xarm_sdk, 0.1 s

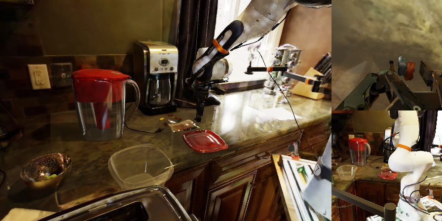R 470 -299 11, 0 0 -100, -25 97 0, 45. Camera 345 594 409, 30 -88 -38, -94 -34 4
arm.set_servo_cartesian([470.3, -299.1, 11.0, -179.8, -0.2, -165.7])
arm.set_gripper_position(427)

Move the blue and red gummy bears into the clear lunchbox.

arm.set_servo_cartesian([473.5, -300.1, 6.0, -180.0, 0.0, -165.6])
arm.set_gripper_position(423)
